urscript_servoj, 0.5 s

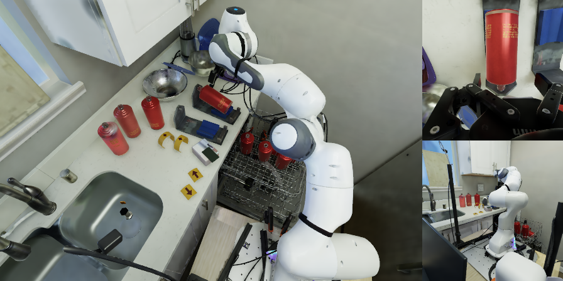R joints 25 53 48 -45 -31 98 -28, 592 -542 201, 20 -1 -98, 8 100 1, 88. Camera 249 197 878, 25 -50 -83, -89 -45 0
servoj([0.4294, 0.9299, 0.8392, -0.7849, -0.5421, 1.7189, -0.4886])
rq_move(0)

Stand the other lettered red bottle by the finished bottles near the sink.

servoj([0.4405, 0.9352, 0.8395, -0.7734, -0.5452, 1.7171, -0.4937])
